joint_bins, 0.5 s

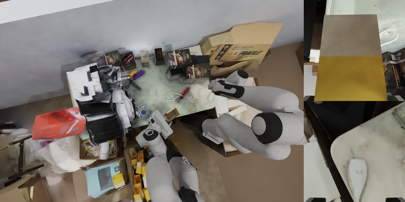R joints -98 -5 46 -166 11 148 -134, 169 -439 100, -12 23 -97, 90 44 0, 58. L joints 46 14 -56 -152 -77 121 26, 332 -17 164, -16 -91 -38, 98 -21 7, 57. Camera 448 41 1137, 6 -7 -100, -74 -68 1

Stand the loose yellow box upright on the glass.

128 128 128 128 128 128 128 194 112 165 139 141 127 149 133 179
